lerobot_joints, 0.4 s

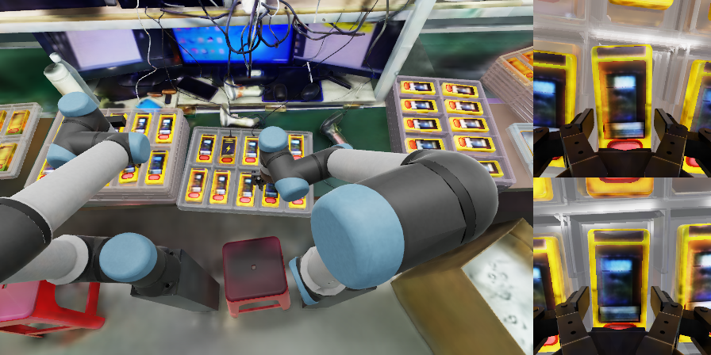R joints -160 -92 143 -141 -90 28, 264 -66 42, 0 -1 -100, -14 -99 1, 62. L joints -183 -103 138 -124 -90 -8, 331 421 112, -1 0 -100, 8 -100 0, 62. Camera -171 -40 925, 48 -1 -88, -3 -100 0
{"right_j1.pos": -159.8, "right_j2.pos": -91.9, "right_j3.pos": 143.1, "right_j4.pos": -141.0, "right_j5.pos": -90.2, "right_j6.pos": 28.1, "right_grip.pos": 73, "left_j1.pos": -183.1, "left_j2.pos": -103.2, "left_j3.pos": 137.8, "left_j4.pos": -124.3, "left_j5.pos": -90.1, "left_j6.pos": -7.6, "left_grip.pos": 73}

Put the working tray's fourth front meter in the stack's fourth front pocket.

{"right_j1.pos": -159.8, "right_j2.pos": -91.4, "right_j3.pos": 143.3, "right_j4.pos": -141.7, "right_j5.pos": -90.2, "right_j6.pos": 28.1, "right_grip.pos": 73, "left_j1.pos": -183.0, "left_j2.pos": -102.9, "left_j3.pos": 137.8, "left_j4.pos": -124.5, "left_j5.pos": -90.1, "left_j6.pos": -7.6, "left_grip.pos": 73}
